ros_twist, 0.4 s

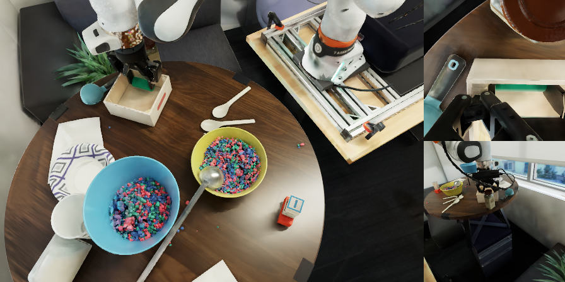R 593 -112 31, 1 0 -100, -69 72 0, 60. Camera 654 431 676, -21 -40 -89, -88 47 -1

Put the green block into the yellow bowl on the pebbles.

twist: {linear: {x: -0.009, y: 0.037, z: 0.217}, angular: {x: 0.00, y: 0.00, z: -0.06}}
gripper: {position: 0.021}
